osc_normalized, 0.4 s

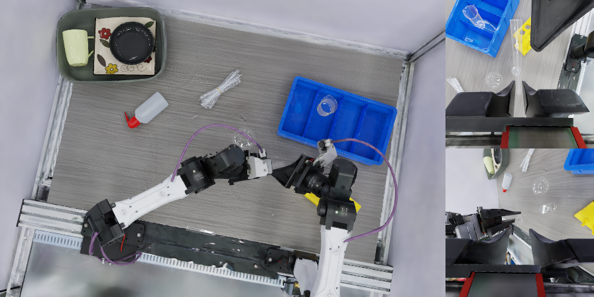R 262 -177 260, 43 69 -58, 4 -66 -75, 47. L 263 -96 201, 20 -74 -64, -96 -28 2, 15. Camera 147 -22 1526, 12 1 -99, 18 -98 1

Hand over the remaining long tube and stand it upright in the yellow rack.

[0.059, 0.156, -0.118, -0.012, 0.012, 0.020, -0.09, 0.001, -0.004, 0.002, 0.000, 0.000, 0.000, 1.00]
